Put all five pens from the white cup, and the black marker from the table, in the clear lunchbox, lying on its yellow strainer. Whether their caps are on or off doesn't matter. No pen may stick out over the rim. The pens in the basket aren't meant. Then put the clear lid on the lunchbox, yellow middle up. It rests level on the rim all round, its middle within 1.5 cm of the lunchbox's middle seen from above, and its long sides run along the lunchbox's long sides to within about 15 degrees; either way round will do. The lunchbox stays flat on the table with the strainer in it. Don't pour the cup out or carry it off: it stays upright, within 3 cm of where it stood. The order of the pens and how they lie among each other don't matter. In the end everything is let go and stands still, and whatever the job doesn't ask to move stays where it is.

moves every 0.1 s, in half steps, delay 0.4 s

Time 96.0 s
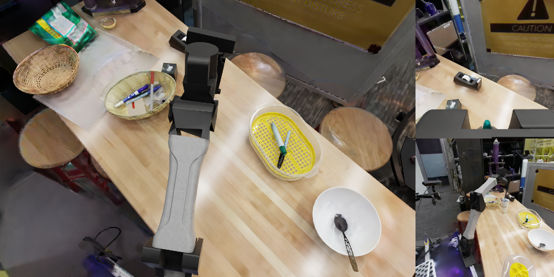C565 R494632362511537592598511483011

R496458476508500502500
R496458476509500501500
R496460476509500501500
R496462479506500501500
R498466485506500501500
R498480492
R499498495
R499504497
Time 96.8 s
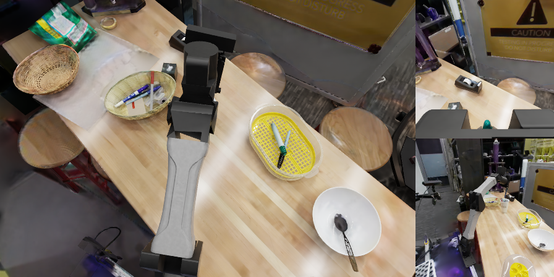C565 R494629360511535593598511484011

R500508500
R500510500
R500508500
R500508500
R499506502
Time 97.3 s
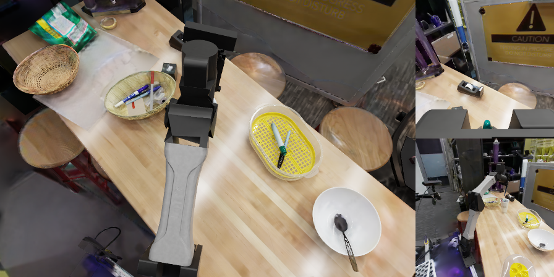C565 R494625359511532594598512484011

R501504503
R501504503
R501506505
R501512505
R501512505
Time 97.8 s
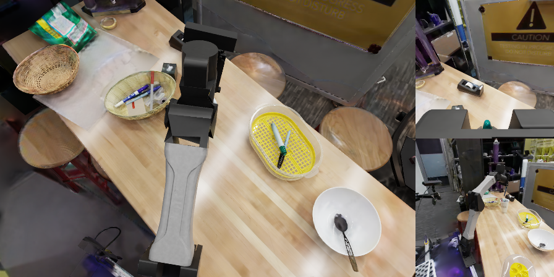C565 R494625359511533594598512484011

R501510505
R501510505
R501510505
R501510505
R501506503
R501504503
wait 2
